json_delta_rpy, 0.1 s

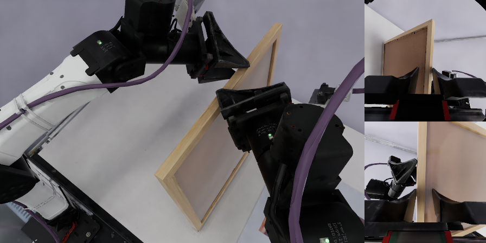R 373 50 389, 72 60 -35, 0 -51 -86, 46. L 451 81 392, 72 -63 -28, 4 -37 93, 42. Camera 137 -6 756, 37 26 -89, 57 -82 0

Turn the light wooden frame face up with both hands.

{"right": {"position": {"x": 0.0, "y": 1.0, "z": -0.5}, "grip": 0.48}, "left": {"position": {"x": 0.1, "y": 1.3, "z": 0.0}, "grip": 0.47}}
